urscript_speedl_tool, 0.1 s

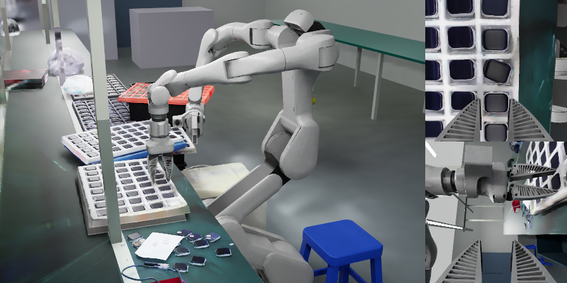R -71 653 1865, 3 0 -100, 0 100 0, 53. L -199 792 1754, -1 100 0, 94 1 33, 48. Camera 861, 0 34 94, 100 0 0

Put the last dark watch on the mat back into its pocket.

speedl(in_tool([0.000, 0.000, 0.000, 0.00, 0.00, 0.00]), a=5) # right
rq_move(140) # right
speedl(in_tool([0.000, 0.000, 0.000, 0.00, 0.00, 0.00]), a=5) # left
rq_move(136) # left
